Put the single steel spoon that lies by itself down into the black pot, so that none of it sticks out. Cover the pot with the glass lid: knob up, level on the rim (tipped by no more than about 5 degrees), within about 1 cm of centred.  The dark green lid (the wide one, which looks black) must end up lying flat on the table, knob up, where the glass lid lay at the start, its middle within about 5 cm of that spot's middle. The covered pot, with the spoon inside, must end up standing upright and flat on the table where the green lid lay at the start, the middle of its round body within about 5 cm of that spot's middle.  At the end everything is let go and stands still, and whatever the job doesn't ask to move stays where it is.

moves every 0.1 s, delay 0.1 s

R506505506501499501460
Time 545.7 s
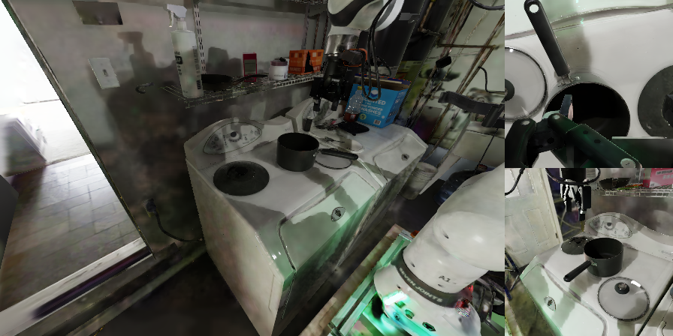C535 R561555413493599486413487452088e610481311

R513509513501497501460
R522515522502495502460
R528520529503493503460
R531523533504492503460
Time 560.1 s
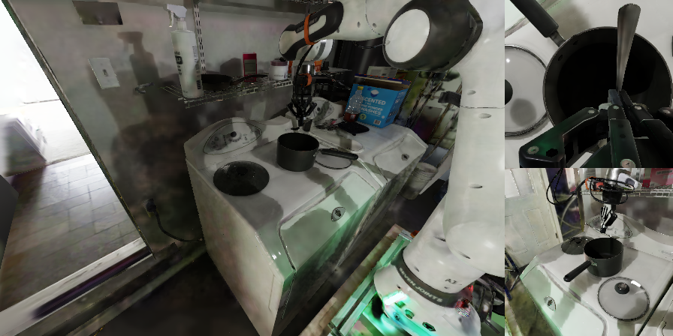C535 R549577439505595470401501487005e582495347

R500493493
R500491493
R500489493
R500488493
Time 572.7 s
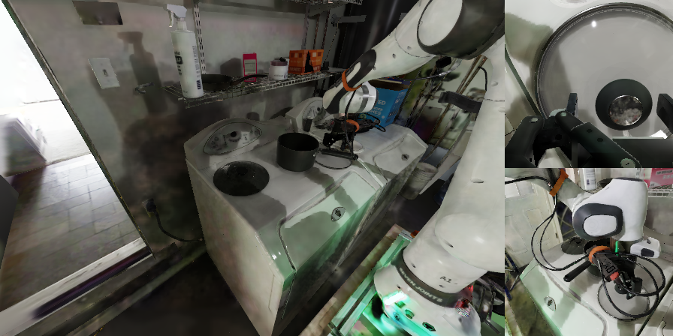C535 R598615447503600500404503471079e595490343

R494500500500501503500
R495500500
R497500501
hold
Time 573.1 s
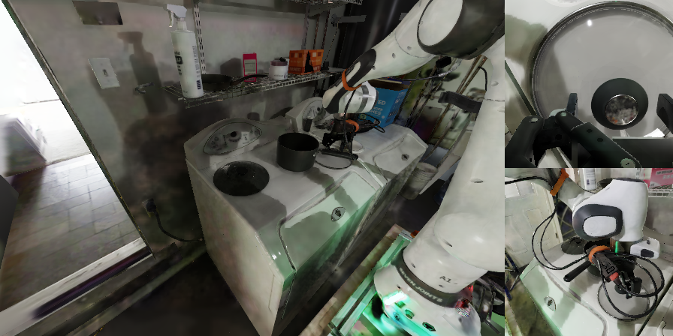C535 R597615447501600500404501472079e595490344

hold
hold
hold
R500499500500499500460
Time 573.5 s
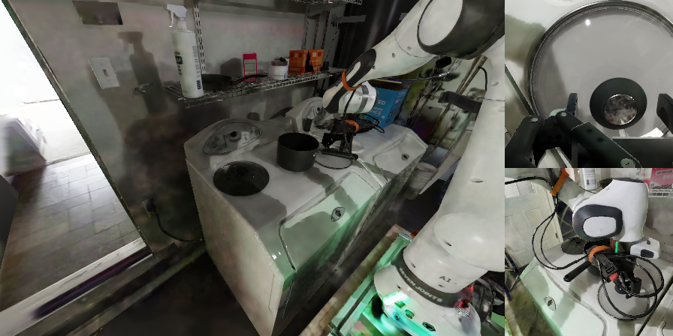C535 R597615447500600500404500472079e595490344

R500499500500500500460
R500499500500500500460
R500499500500500500460
R500499500500500500460
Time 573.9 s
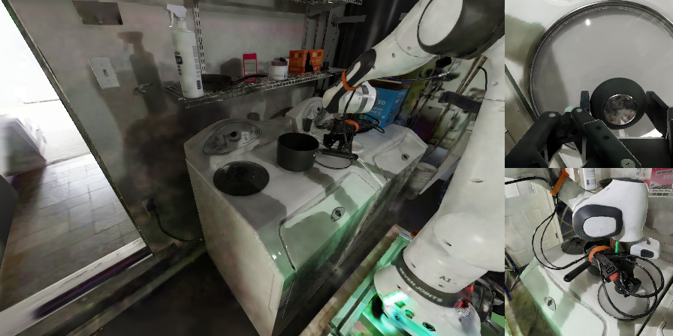C535 R597615447500600500404500472054e595490344

R500499500500500500460
R500499500500500500460
R500499500500500500460
hold
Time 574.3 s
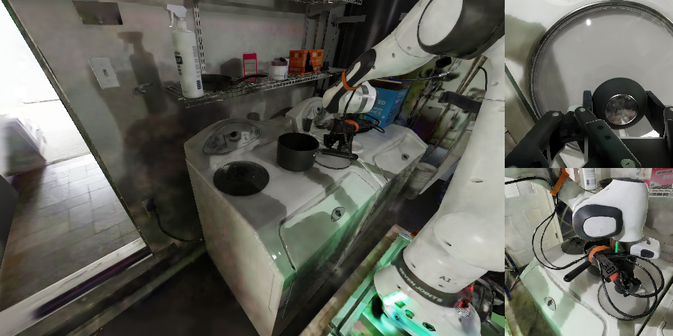C535 R597615447500600500404500472054e595490343

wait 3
R501490500
R501480500
R502466500
R504454499
R506446497
R507444496499500499490
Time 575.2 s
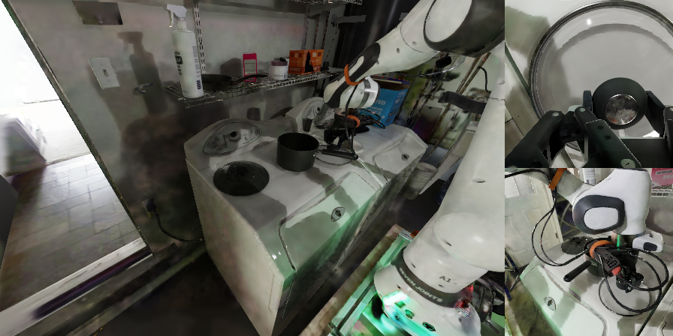C535 R596609449499600501404500471054e596489341

R507444494499500499490
R506446494499499498490
R504447493
R501448494498499498490
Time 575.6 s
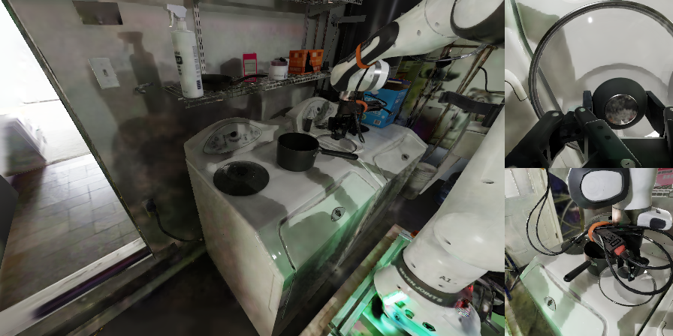C535 R597594449499600501405499469054e601486336

R495450493498498498490
R488451493499498498490
R478457492499497497490
R471462490499496497490
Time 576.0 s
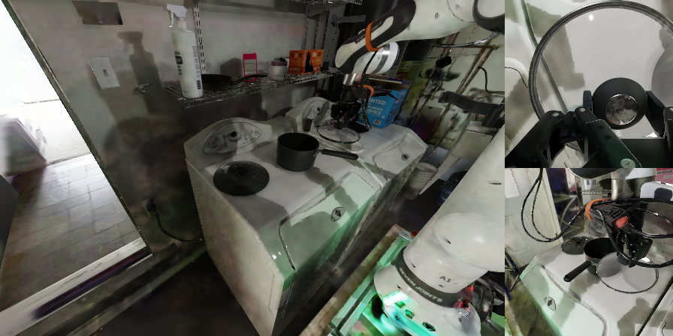C535 R596580448498600501406498465054e603484331

R464472489499496497490
R461480488499497497490
R460489488499498497490
R460495488499498497490
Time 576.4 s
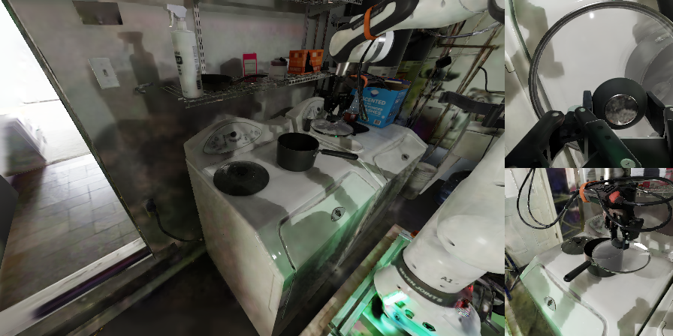C535 R582573446497600501409498459054e603483329

R461500488499499497490
R461503489499499497490
R461506489499500497490
R461509490499500496490
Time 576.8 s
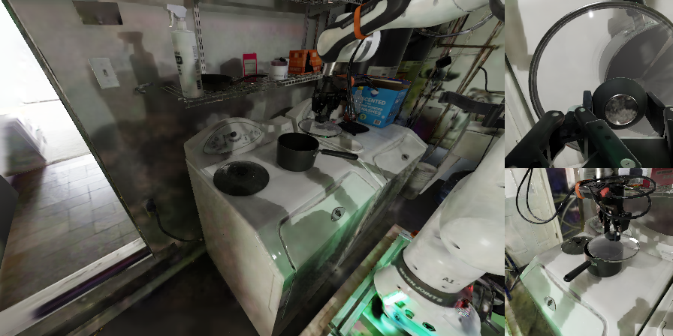C535 R571573443497600501410498457054e601483328

R463510491499500497490
R467510493500500497490
R472508496
R483505500501502498490
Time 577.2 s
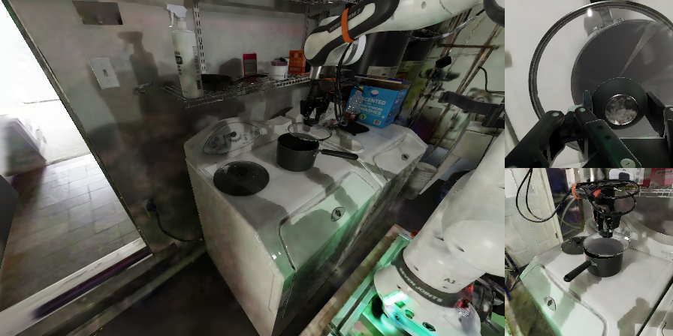C535 R558576439499600499411498454054e598484329

R486504501501502498490
R487503502501502498490
R486503502501502498490
R485502502501503499490
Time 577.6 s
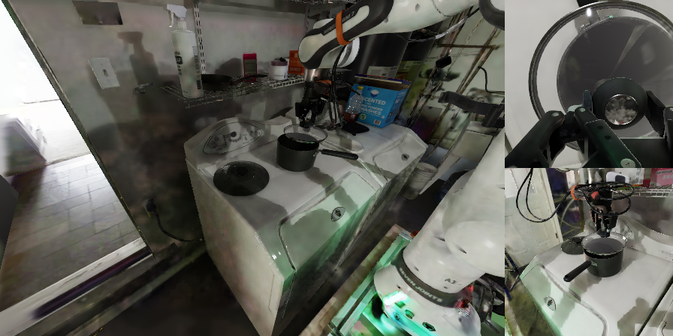C535 R555577438499600499411499454054e597484329

R486502503501503499490
R489501504501503499490
R489501504501502499490
R488501504
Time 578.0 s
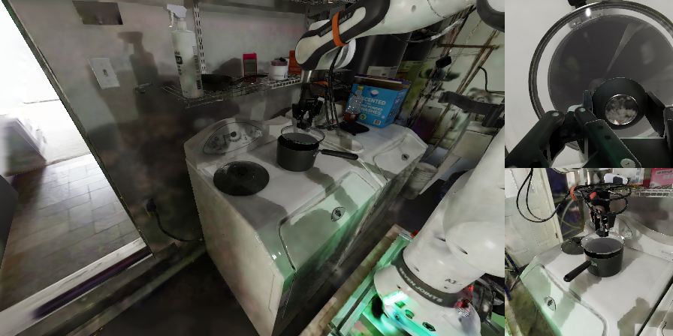C535 R552578438499600499411499454054e596484330

R487501504501502499490
R489500504501503499490
R491500504501503499490
R494499505501503499490
